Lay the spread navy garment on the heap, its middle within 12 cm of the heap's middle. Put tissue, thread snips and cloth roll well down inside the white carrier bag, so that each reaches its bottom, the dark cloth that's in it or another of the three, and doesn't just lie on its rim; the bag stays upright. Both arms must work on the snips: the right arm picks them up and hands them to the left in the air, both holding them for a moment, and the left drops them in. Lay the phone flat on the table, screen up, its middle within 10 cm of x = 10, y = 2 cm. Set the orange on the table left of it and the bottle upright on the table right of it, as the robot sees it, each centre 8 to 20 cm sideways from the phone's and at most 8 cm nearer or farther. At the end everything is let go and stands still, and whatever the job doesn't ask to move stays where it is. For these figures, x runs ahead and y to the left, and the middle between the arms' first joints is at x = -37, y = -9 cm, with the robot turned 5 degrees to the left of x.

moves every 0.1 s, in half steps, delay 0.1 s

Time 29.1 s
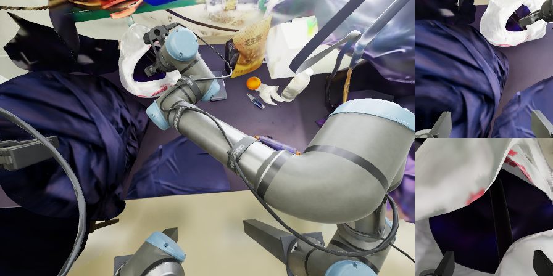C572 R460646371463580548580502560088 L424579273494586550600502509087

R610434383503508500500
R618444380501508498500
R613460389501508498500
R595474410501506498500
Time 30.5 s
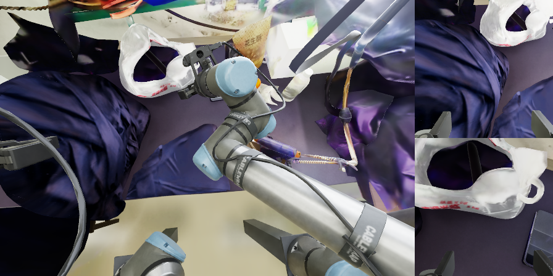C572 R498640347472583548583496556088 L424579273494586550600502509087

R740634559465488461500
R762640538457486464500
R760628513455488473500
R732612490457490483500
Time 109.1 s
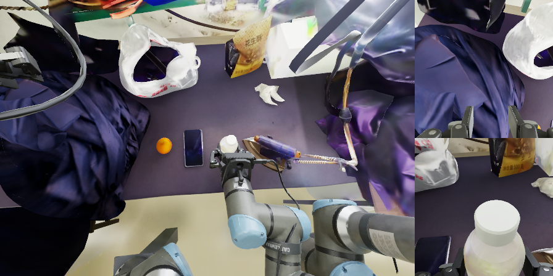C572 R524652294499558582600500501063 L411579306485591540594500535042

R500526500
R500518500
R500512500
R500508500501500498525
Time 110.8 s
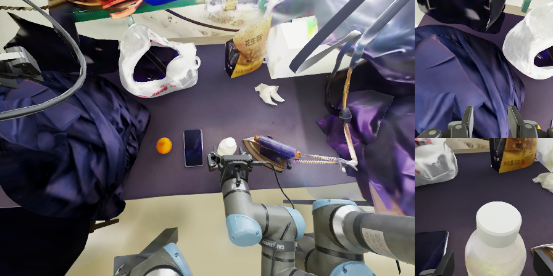C572 R524656293500557582600500500088 L411579306485591540594500535042

R500480472
R500480472
R500480472
R500480472
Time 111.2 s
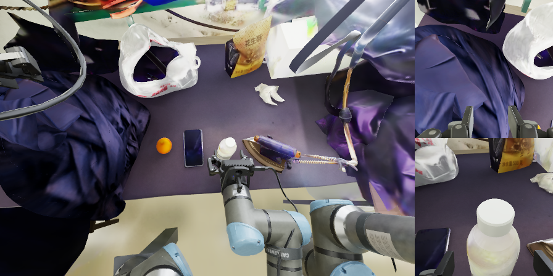C572 R524653288500557582600499500088 L411579306485591540594500535042

R499480473
R499480473
R499478473
R497478472
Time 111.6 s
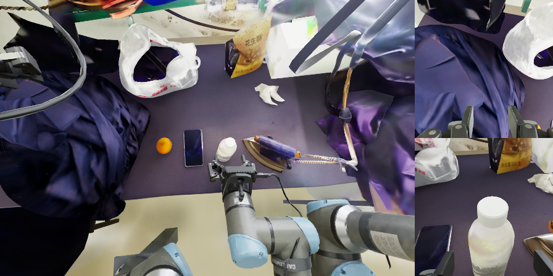C572 R524649284500557582600499500088 L411579306485591540594500535042

R497486482
R499494492
hold
hold
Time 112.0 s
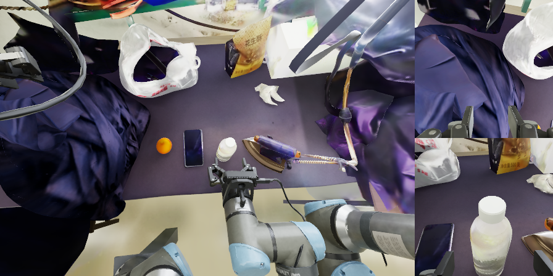C572 R524648281500557582600500500088 L411579306485591540594500535042

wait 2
R500494510497500503500
R496474539492506509500
R499448577486510517500
R503426606486512523500
R512420611492510522500
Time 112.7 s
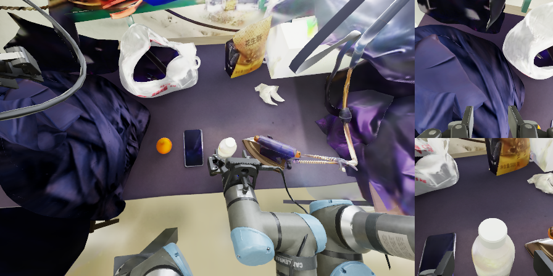C572 R524640292498562578600509495088 L411579306485591540594500535042

R513438584497506516500
R507468542499504507500
R501492511
hold
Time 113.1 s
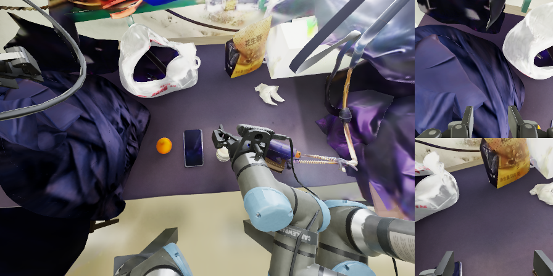C572 R525632303496563578599515492088 L411579306485591540594500535042

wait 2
R502502504
R507510519494500495500
R517522542488498490500
R526536569482498485500
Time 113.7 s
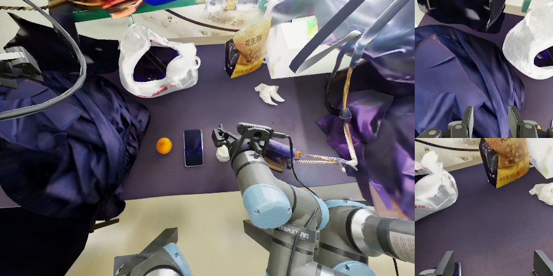C572 R526634306498566575599512492088 L411579306485591540594500535042

R538550589478496482500
R550560609474496481500
R565568625470492483500
R582574636471490489500
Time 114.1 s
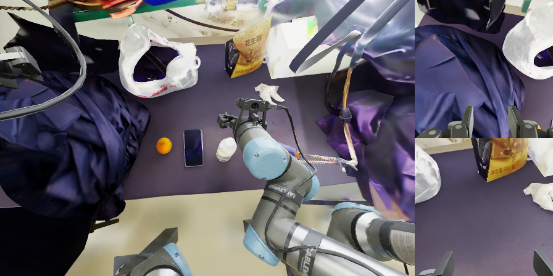C572 R535644324504576564600500494088 L411579306485591540594500535042

R601582641472488493500
R615584640474486497500
R626584636477486499500
R632578623482486503500
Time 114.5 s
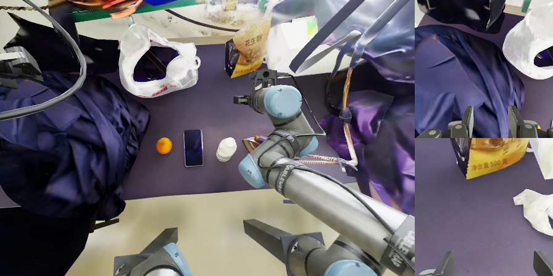C572 R554658349501586551600496503088 L411579306485591540594500535042

R631572606489488504500
R620562584492488504500
R595548561495490503500
R562530535497494503500
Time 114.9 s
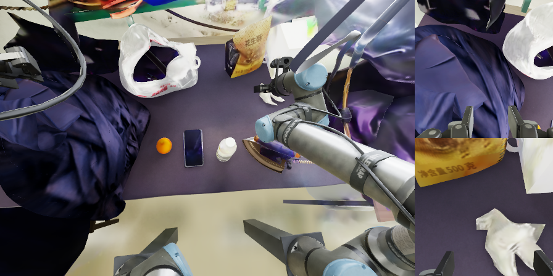C572 R576670366496589545599499511088 L411579306485591540594500535042

R527512515
R507504504
hold
hold
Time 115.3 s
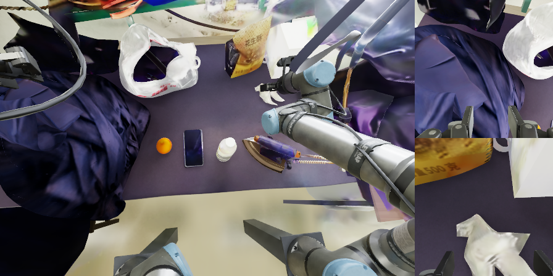C572 R579672368495589545599500512088 L411579306485591540594500535042

hold
R500512503
R500524503
R500534500
R500534500
R501524498
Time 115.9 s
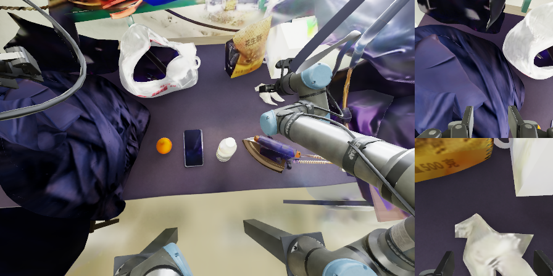C572 R579676368495589546599500512088 L411579306485591540594500535042

R501524498
R501526498
R501534498
R501528498
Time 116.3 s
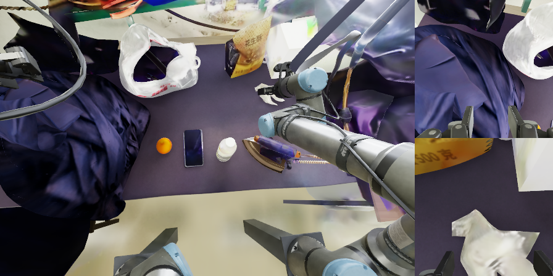C572 R579681368495589546599500512088 L411579306485591540594500535042

R500516497500502500460
R500508497500502500460
R501502498500500500460
R501502498500500500460
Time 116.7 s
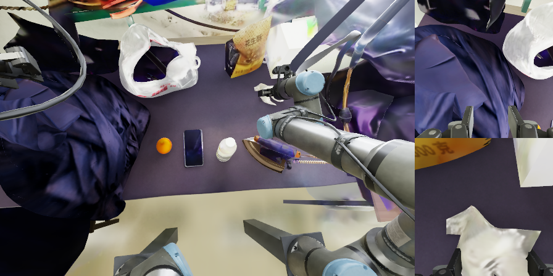C572 R579683368495589546599500511058 L411579306485591540594500535042

R501502498497500500460
R501502498497500500460
R500500500498500499460
R500498500500500500460
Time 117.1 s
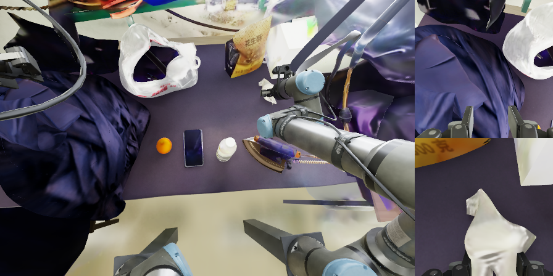C572 R579683368495589545599500511048 L411579306485591540594500535042

R500500500500500500460
R498500499500500500460
hold
hold
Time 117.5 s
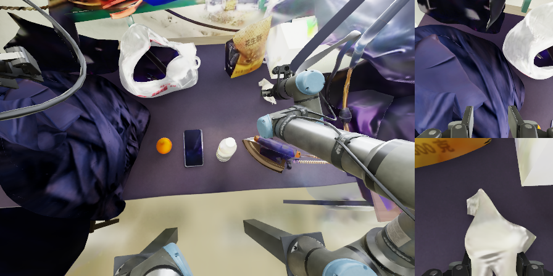C572 R579683368495589545599500511048 L411579306485591540594500535042

hold
hold
R497488500
R500476500
R500466500
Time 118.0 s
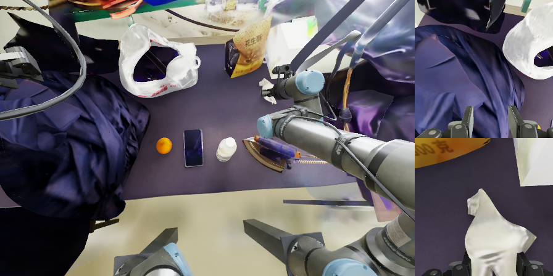C572 R579681368495589545599500511048 L411579306485591540594500535042

R502464501
R500464503
R500464503
R500466503
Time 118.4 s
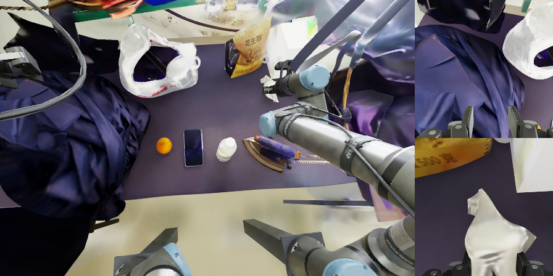C572 R579675368495589545599500511048 L411579306485591540594500535042

R502472501
R502484501
R500492500
hold
